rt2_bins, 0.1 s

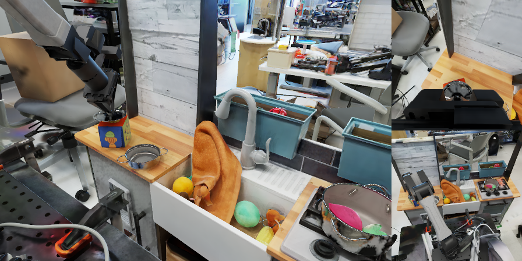R 504 255 280, 59 30 -75, 45 -89 -1, 16. Camera 117 -406 599, 68 56 -47, 64 -77 0

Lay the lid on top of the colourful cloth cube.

0 128 128 128 127 128 128 255
